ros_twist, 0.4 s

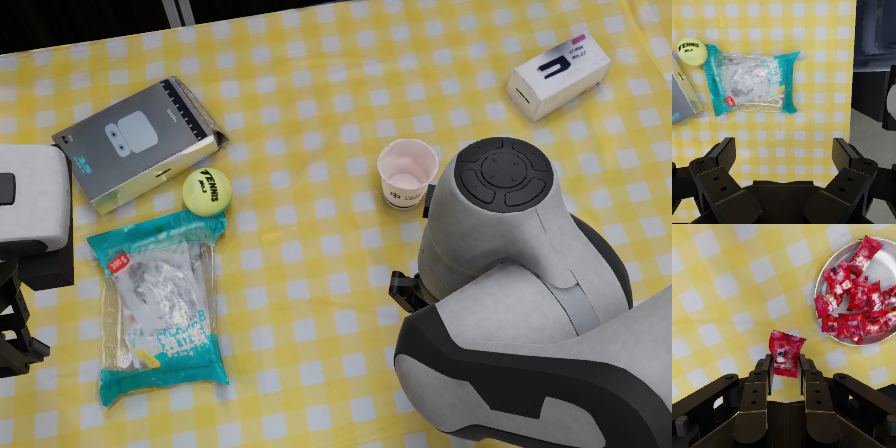R 320 -119 110, -3 0 -100, -35 -94 1, 22. L 332 252 321, 2 -2 -100, -100 -1 -2, 85. Camera 114 35 880, 40 -6 -91, -16 -99 0

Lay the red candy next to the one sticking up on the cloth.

right_twist: {linear: {x: -0.001, y: 0.000, z: 0.000}, angular: {x: -0.02, y: 0.00, z: 0.00}}
right_gripper: {position: 0.000}
left_twist: {linear: {x: 0.000, y: 0.000, z: 0.000}, angular: {x: 0.00, y: 0.00, z: 0.00}}
left_gripper: {position: 0.085}
